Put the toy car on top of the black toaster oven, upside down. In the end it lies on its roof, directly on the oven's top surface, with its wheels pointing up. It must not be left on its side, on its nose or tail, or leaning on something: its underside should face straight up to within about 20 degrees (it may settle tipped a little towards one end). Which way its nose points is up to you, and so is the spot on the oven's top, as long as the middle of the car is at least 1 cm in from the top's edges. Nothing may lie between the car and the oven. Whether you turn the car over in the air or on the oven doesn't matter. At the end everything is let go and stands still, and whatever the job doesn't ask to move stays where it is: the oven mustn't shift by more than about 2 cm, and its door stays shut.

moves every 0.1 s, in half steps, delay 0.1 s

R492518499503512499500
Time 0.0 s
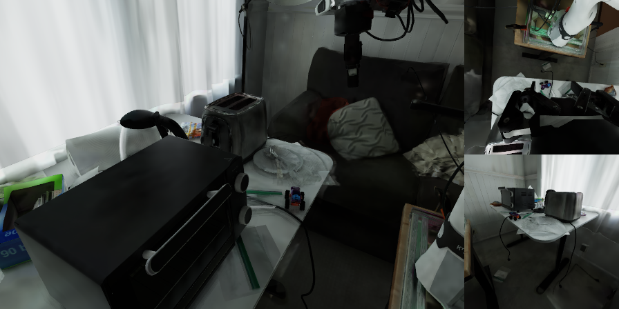C530 R571547403515595473460480410089e635461331

R484534497506524500500
R466568495511548497500
R452596491515564499500
R446616486518578497495
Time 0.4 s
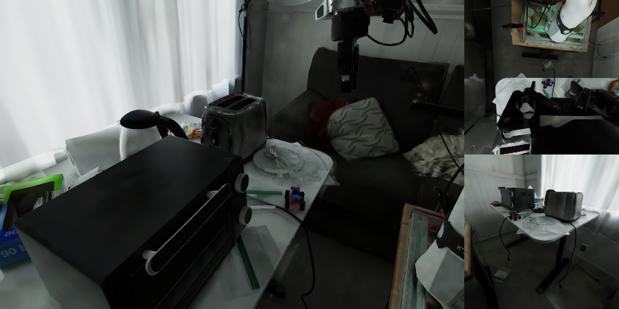C530 R568552404512596474449484416089e634461331

R444626486520586496495
R446628486520590496495
R446628486522590497500
R447628487522592497500
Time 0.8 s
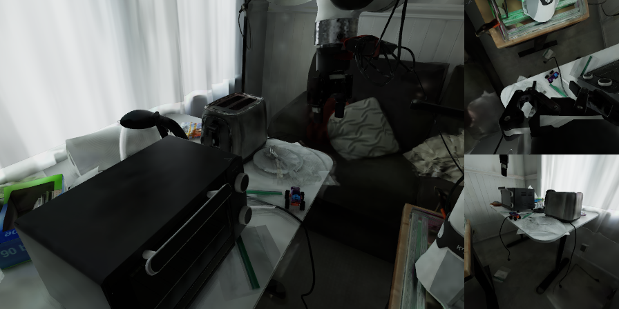C530 R559569402505598481419493442083e630460331

R447626487522592497500
R449624490520590496495
R451620490520588498495
R458606495516578497500
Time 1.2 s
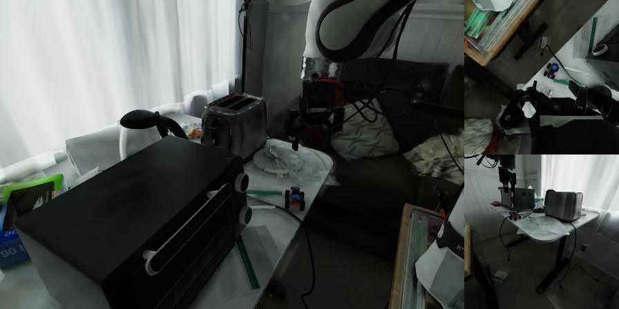C530 R550587400501600492402499481080e621459334

R465594497513568498500
R475570500509552499500
R482552503506538500500
R492530504504524499500
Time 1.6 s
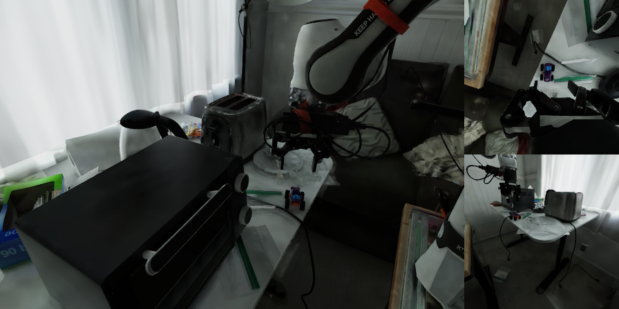C530 R544601399500600498401501513078e611458340

R498516506504514499500
R502506507504508499500
R504500508
R506500508
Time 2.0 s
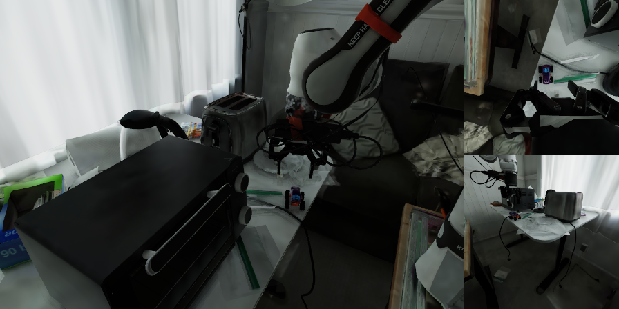C530 R543603399500600499402500519078e608459342

R506500506
R505500504
R504500501
hold
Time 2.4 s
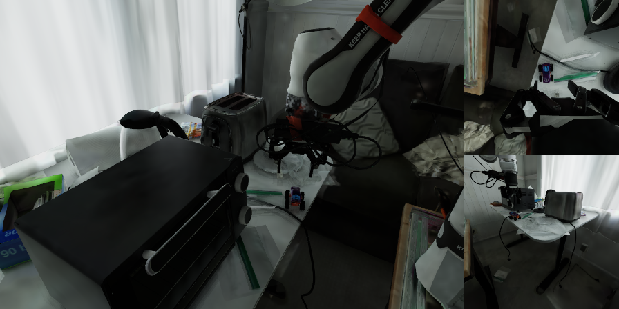C530 R543603399501600500402501521078e607459342

hold
hold
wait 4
R499520491499498502500
R499540483499494502500
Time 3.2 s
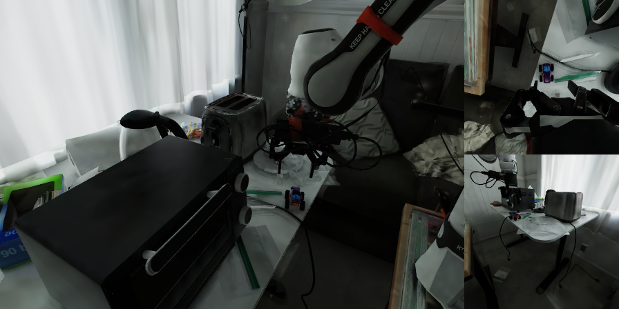C530 R544604399501600500402500521078e607459343

R499564472498492499500
R496582467498488499500
R494586473496490499500
R492584480496494499500
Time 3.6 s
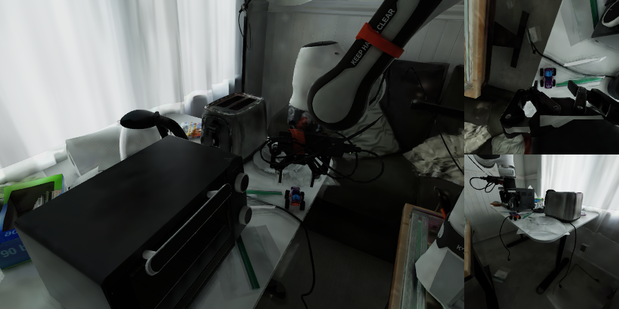C530 R544611396500600502402499518078e603459346

R493576489
R494570494
R497558495
R503548497
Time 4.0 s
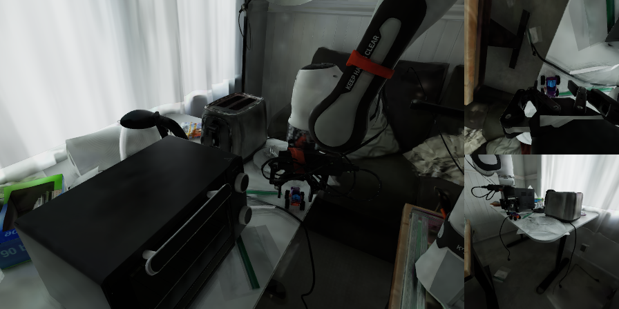C530 R544620394500600501401500515078e596462353

R504534501
R503526503
R501516504
R500512506
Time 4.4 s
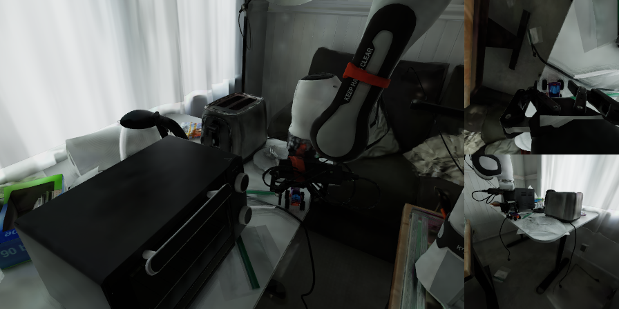C530 R545624393500600500401500515078e593463357

R498510506
R498508506
R498508506
R498508506
R496508505
R495506503
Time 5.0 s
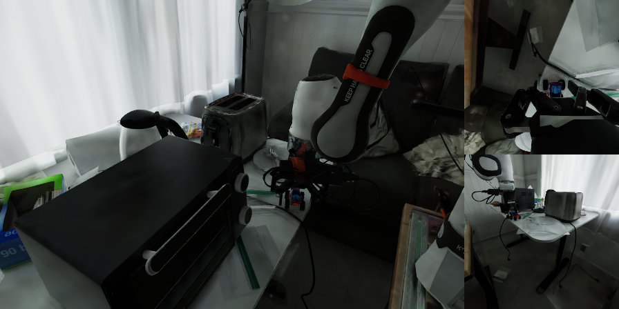C530 R546625393500600500401500516078e592464358

R493504502
R494502500
hold
hold
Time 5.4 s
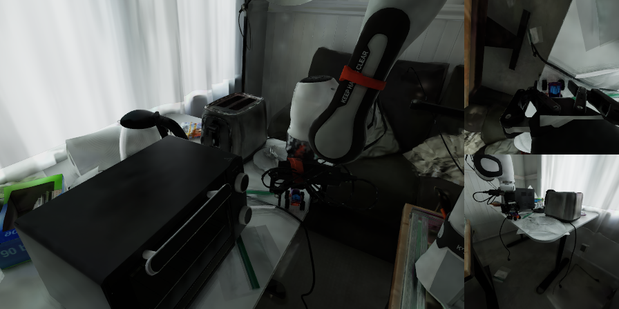C530 R545626394500600500401500516078e591464359

hold
hold
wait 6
R503498499500500500460
R503498499500500500460
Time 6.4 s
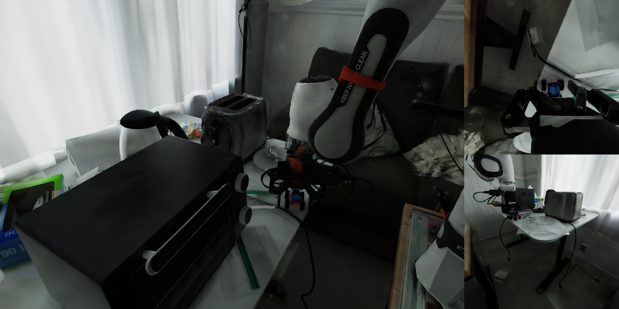C530 R545626394500600500401500516076e591464359

R503498499500500500460
R503498499500500500460
R503498499500500500460
R503498499500500500460
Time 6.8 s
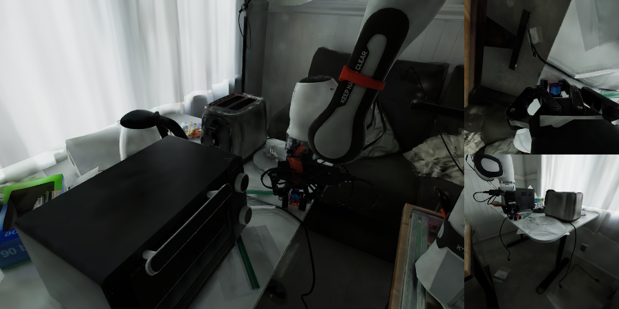C530 R545626394500600500401500516052e591464359

R503498499500500500460
R503498499500500500460
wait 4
R503480499
R502462501
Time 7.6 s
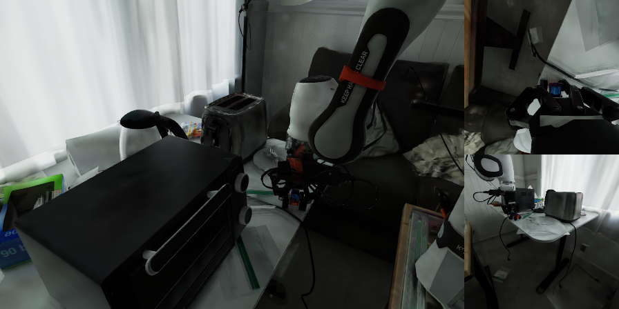C530 R545626393500600500401500516052e591464358

R502442501
R501428498
R498422499
R496420499
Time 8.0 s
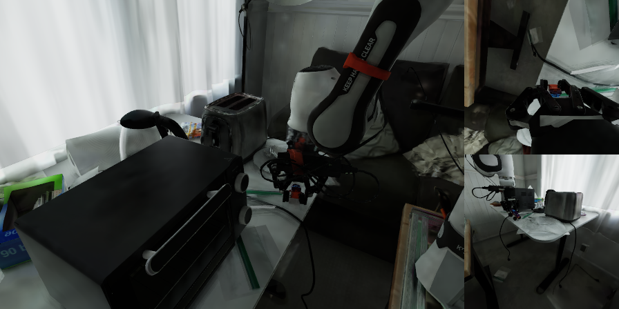C530 R545619394501600500402501518052e596462353

R486410504
R475402507
R455382515
R438366524
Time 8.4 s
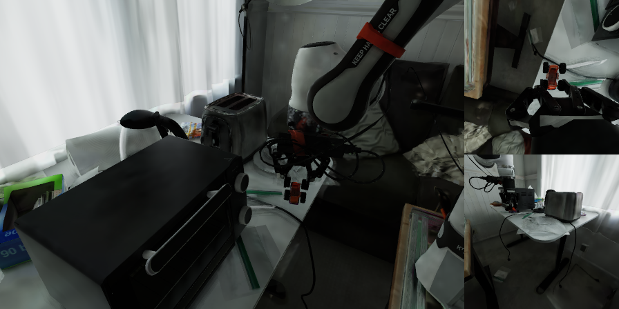C530 R544607395501600501402501518052e606459343

R427356531
R422352533
R419354535
R417356534
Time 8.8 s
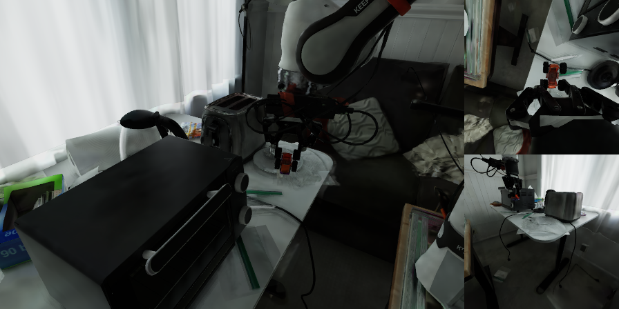C530 R536587400501600502402500517052e614458336

R415364529
R414370525
R410394498
R405416475
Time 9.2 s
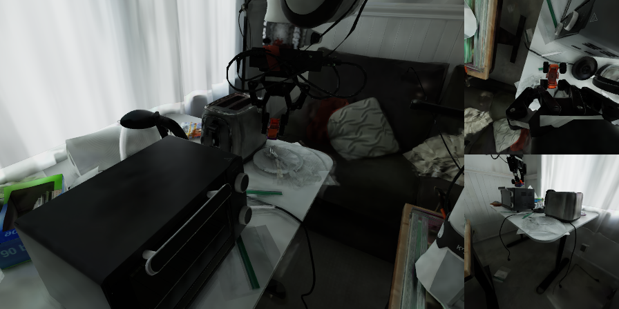C530 R526566404500600502401499516052e616458333

R398452437
R394480411494500498490
R391504389494500498490
R390514378494500498490
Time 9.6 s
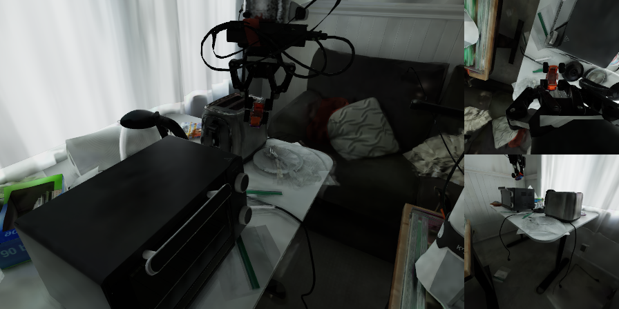C530 R515556396499600503401499515052e614458333

R392518372494502498490
R390518372494502500490
R392516374494502500490
R388516377492502499490
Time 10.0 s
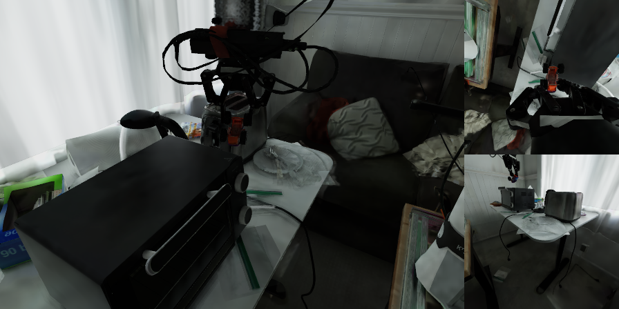C530 R503558376500600503401500515052e611459333

R396516393492502499490
R404516406492502499490
R417516425494502500490
R425516440
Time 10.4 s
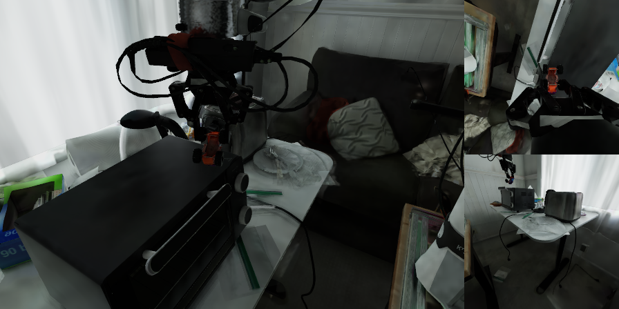C530 R492559359500600502401500515052e606459335

R440522476
R453530510
R463530536
R469528549
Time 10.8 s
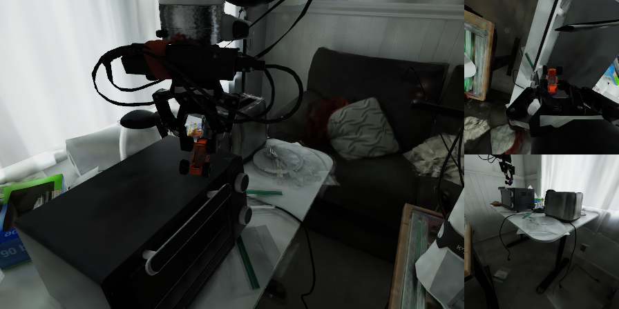C530 R488561355501600501401501516052e601459337

R473524556
R477520558
R477520558497494503490
R479520558497494503490
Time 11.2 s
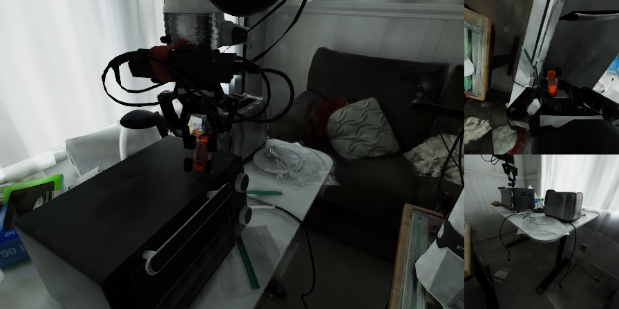C530 R488563362502600501402501518052e600460339

R479522558497494503490
R481524559497494501490
R481528559499494502490
R480532556499494502490
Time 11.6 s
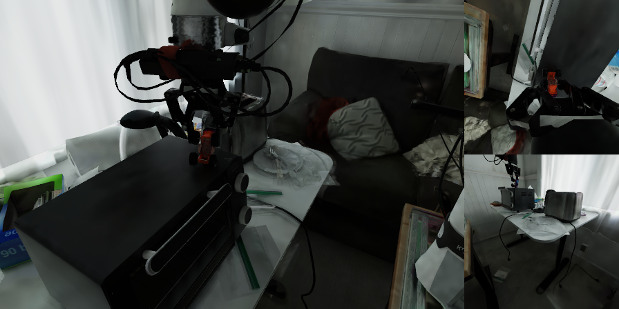C530 R489564369501600501402501519052e599460340

R479532550499494504490
R479532546499492504490
R479528533499492502490
R480524523499494502490
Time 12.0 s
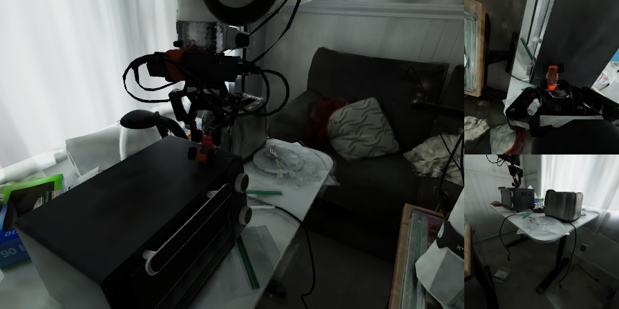C530 R489566375501600501402501518052e598460342

R479518514499494502490
R477516512499494502490
R477514512499494502490
R477514512499494502490
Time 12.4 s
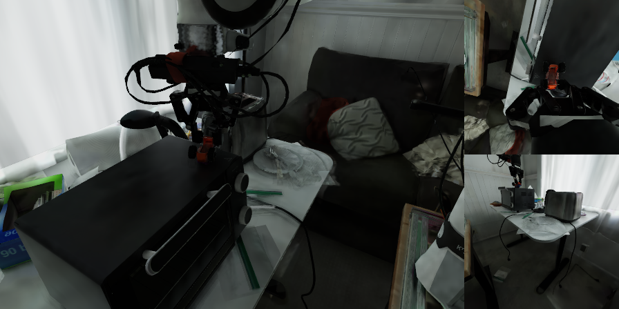C530 R489567376501600501402501518052e597460343

R480514510497494501490
R485510508
R488506505
R493502502
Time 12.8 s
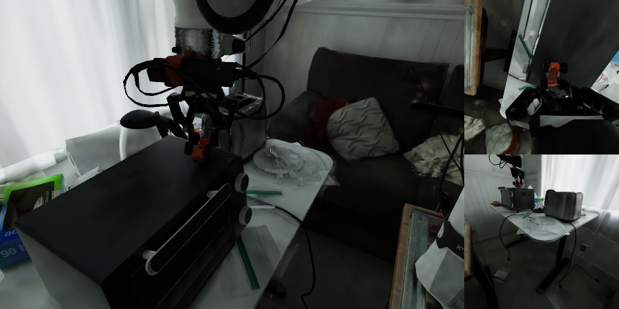C530 R487569377501600500401501516052e595461344

hold
R501496496
R504496495
R504496495
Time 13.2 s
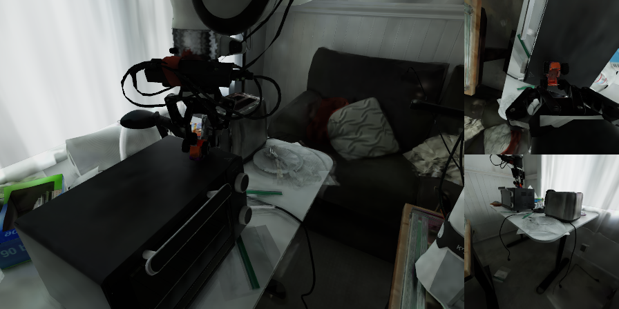C530 R486570378501600500401501515052e594461345

R505498497
R505498497
R507498498
R507498498
R507498498
R507498498500502500527
R507498498500502500527
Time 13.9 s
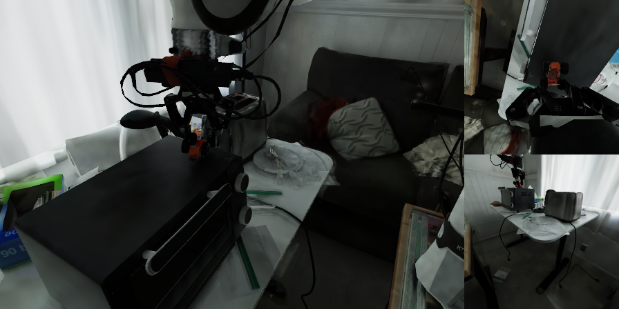C530 R486569378500600500401500515052e594461345

R507498498500502500527
R507500498500502500521
R507500498500502500512
R505502497
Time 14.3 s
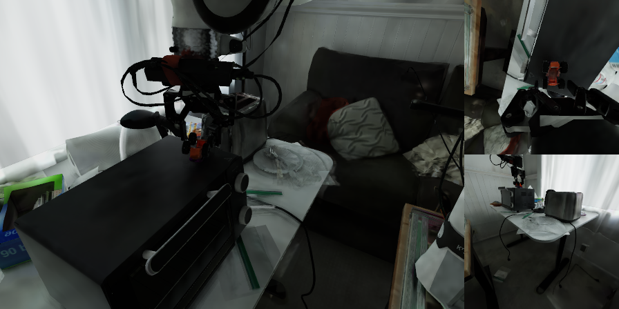C530 R486569378500600500401500515077e594461345

hold
hold
hold
hold
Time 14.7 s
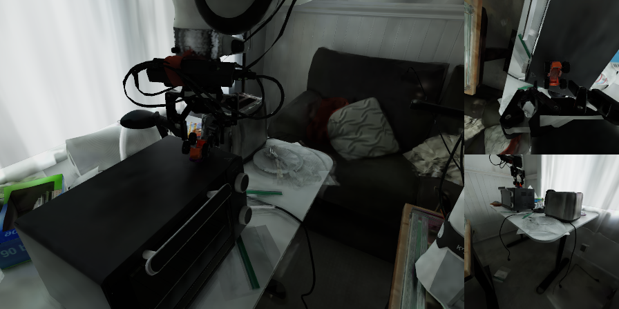C530 R487569377501600500401501515079e595461344

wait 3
R498482499
R501466498
R503438497
R506416496
R503408497
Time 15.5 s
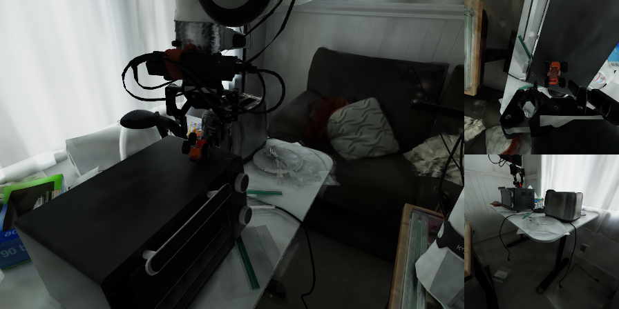C530 R487565377500600500401500516079e597460343

R500412500
R499432502
R497452503
R497474503
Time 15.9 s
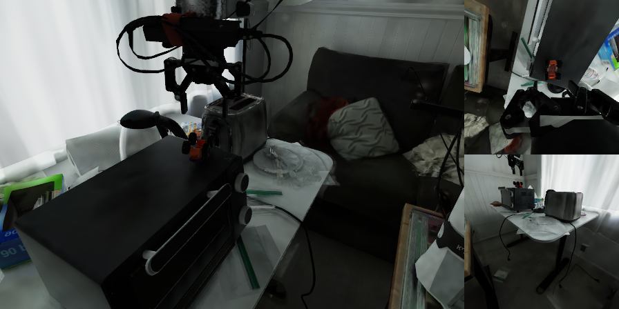C530 R488553376499600501401499517079e601459340

R496486505
R496494505
R496494505
R496494505
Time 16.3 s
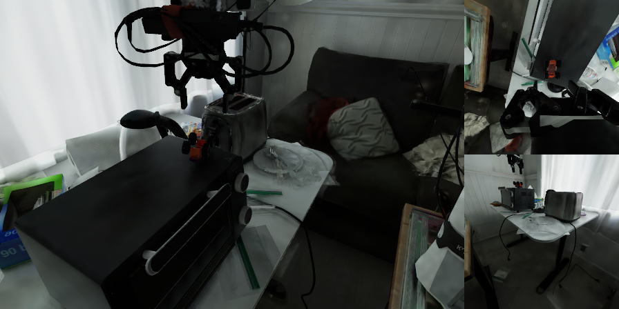C530 R488552376499600501402499517079e601459340

R496494505
R494496506
R492498504
R493502502
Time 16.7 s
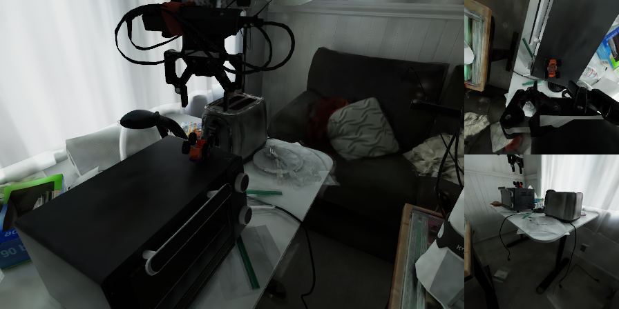C530 R489550377500600501401500517079e601459340

R494504500
R496504499
hold
hold
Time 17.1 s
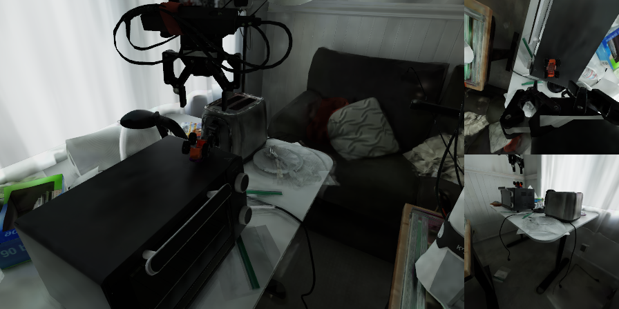C530 R488551377500600500401500516079e600459341

hold
hold
hold
hold
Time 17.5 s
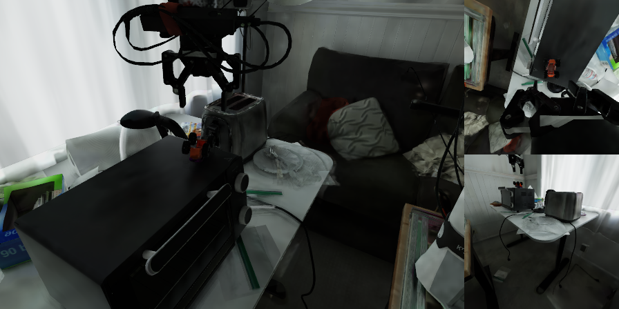C530 R488551377500600500401500516079e600460341

hold
hold
hold
hold
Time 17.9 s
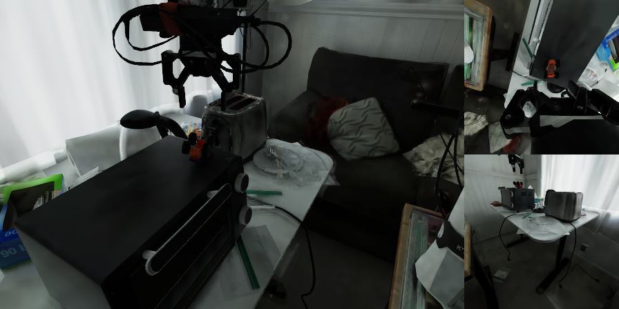C530 R487551377500600500401500516079e600460341

hold
hold
hold
hold
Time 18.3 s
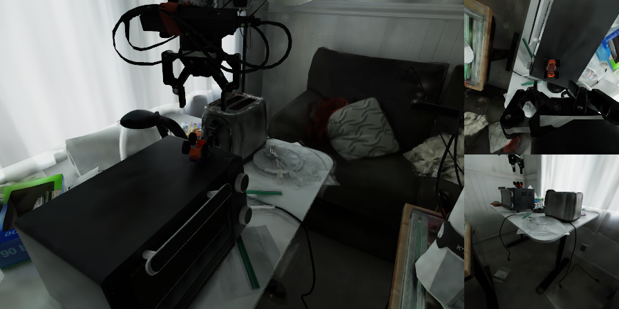C530 R488551377500600500401500516079e600460341

done
